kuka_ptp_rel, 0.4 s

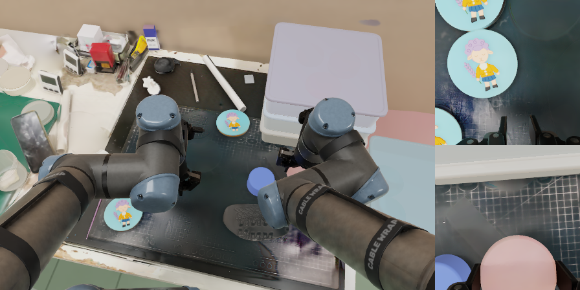R joints -53 -99 -129 -34 84 36, 467 -94 64, 17 0 -99, 1 -100 0, 76. L joints -74 -77 -143 -50 90 8, 329 204 79, -1 0 -100, 13 -99 0, 27. Camera -6 10 875, 52 13 -85, 25 -97 0

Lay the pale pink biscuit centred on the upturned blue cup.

R: PTP_REL {A1 2.76, A2 -0.25, A3 0.21, A4 -0.25, A5 -0.37, A6 2.75}
R: GRIP(55.2)
L: GRIP(26.9)
